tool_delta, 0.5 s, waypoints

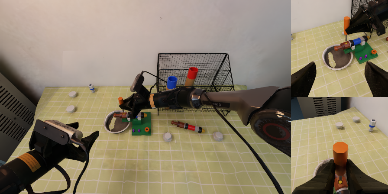R -101 396 334, -87 42 23, 26 0 97, 17. L -193 340 183, 31 49 81, 92 6 -38, 70. Camera 548, -2 73 69, 100 2 0

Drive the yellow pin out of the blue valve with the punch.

R495499504500498500483 L500500500500500500501
